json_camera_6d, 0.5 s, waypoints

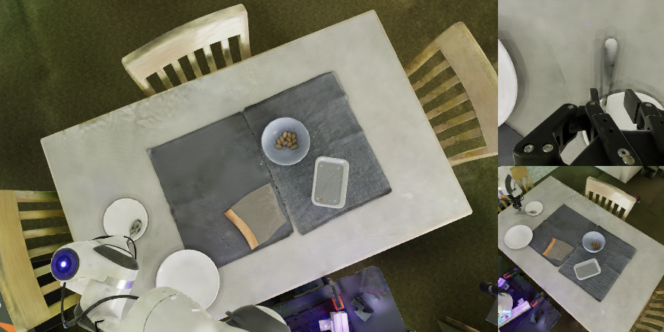R -388 257 1198, 1 15 99, -91 -40 7, 35. Camera 1294, 0 -14 -99
{"arm": {"position": [-0.388, 0.257, 1.198], "rotation": [-0.409, 0.904, -0.127, -0.912, -0.403, 0.072], "gripper": 0.035}}

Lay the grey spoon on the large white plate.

{"arm": {"position": [-0.392, 0.266, 1.252], "rotation": [-0.425, 0.896, -0.130, -0.905, -0.420, 0.066], "gripper": 0.034}}
